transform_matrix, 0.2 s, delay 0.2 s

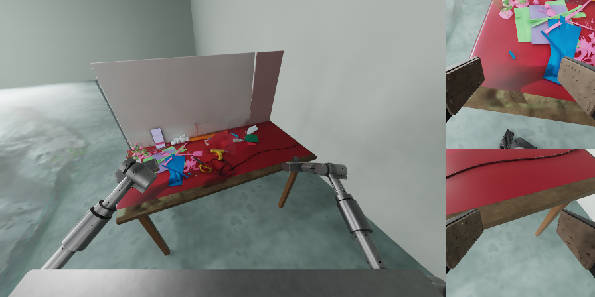R 730 -398 89, 73 1 -68, 1 -100 0, 78. L 572 384 204, 57 31 -76, 49 -87 1, 78. Base. Camera 80 -1 754, 78 1 -63, 0 -100 -1
right matrix: 0.679 0.012 0.734 0.730 0.010 -1.000 0.007 -0.398 0.734 0.003 -0.679 0.089; gripper: 0.078
left matrix: 0.662 0.488 0.569 0.572 0.374 -0.873 0.313 0.384 0.650 0.006 -0.760 0.204; gripper: 0.078
base: 0.000 0.000 0.000

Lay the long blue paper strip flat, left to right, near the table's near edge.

right matrix: 0.679 0.011 0.734 0.730 0.009 -1.000 0.007 -0.398 0.734 0.002 -0.679 0.089
base: 0.020 -0.004 -0.033
